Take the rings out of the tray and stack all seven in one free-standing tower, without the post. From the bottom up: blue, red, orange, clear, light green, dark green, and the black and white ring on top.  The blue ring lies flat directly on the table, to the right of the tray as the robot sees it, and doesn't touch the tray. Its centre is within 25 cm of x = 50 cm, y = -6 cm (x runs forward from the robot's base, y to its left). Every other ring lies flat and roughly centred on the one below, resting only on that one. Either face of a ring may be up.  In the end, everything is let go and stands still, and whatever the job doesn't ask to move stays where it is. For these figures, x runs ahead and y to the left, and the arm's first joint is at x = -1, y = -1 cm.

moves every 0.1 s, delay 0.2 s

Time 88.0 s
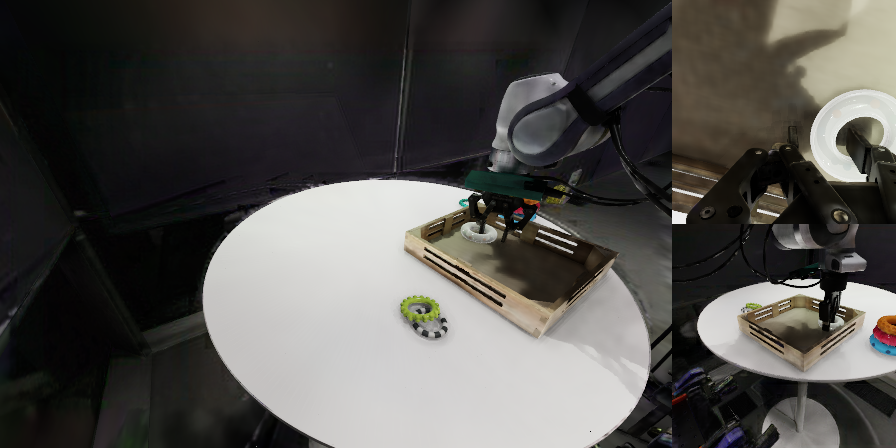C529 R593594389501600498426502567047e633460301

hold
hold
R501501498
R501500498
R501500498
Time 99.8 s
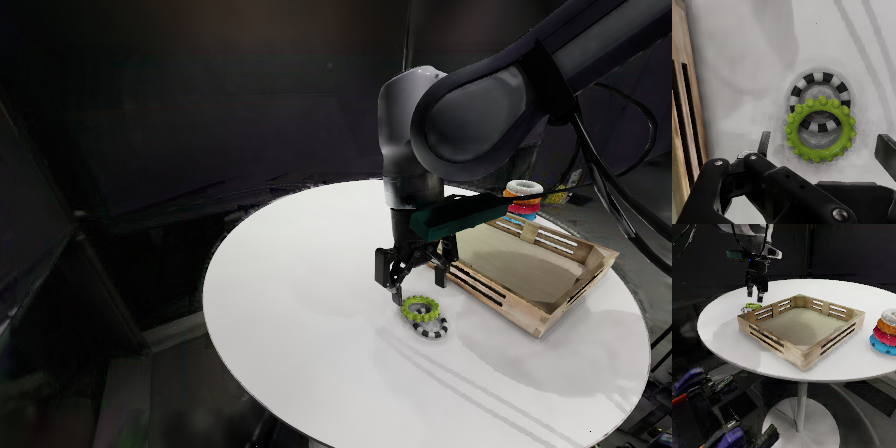C529 R534588333513596476409502459088e615465294

R497504501
R498504501
R498503500
R498501499
R498499498
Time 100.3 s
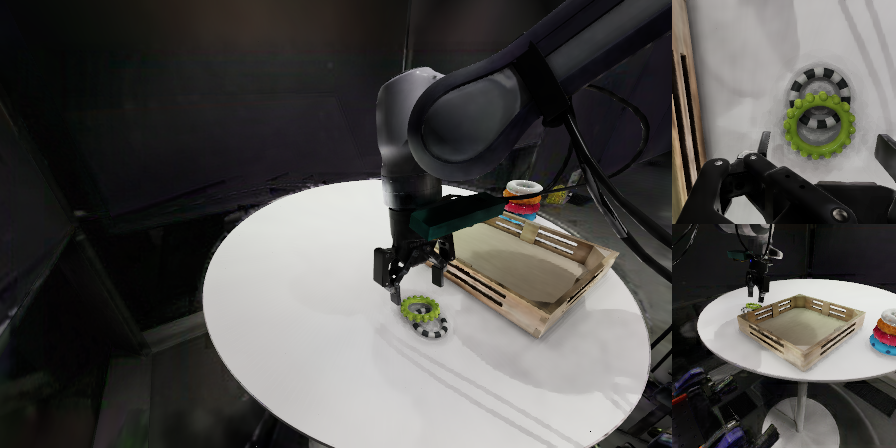C529 R533589333512596476410501456088e615465295

R498498498
R499498498
R500499498
hold
hold
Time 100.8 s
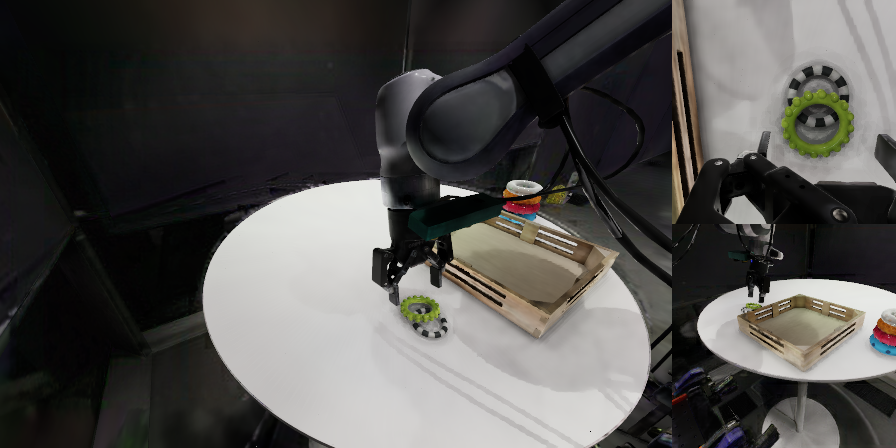C529 R532589334512596475410500456088e615466296

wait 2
R502505499
R503509498
R503513497
R504515497
R504515497501500500500
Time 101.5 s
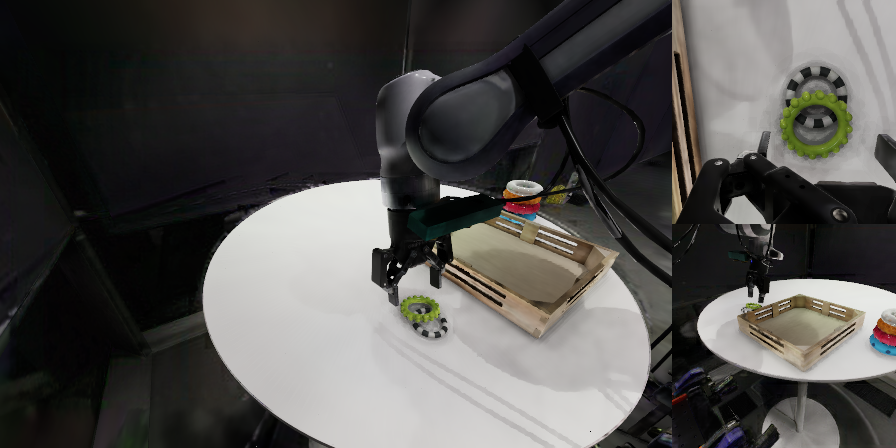C529 R532590333511596474410499457088e615466296

R504514497
R504513497
R505512497
R504509498
R504506499
